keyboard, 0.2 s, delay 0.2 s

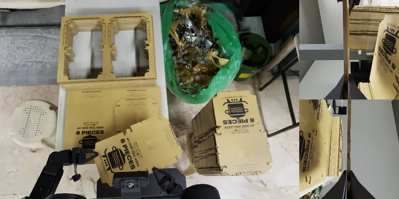R 24 1154 68, -69 0 72, 0 -100 0, 4. L -238 1153 135, 99 0 11, 0 100 0, 4. Camera 1324, 0 95 32, 100 0 0

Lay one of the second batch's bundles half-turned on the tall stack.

R> x4 L> f1 z40
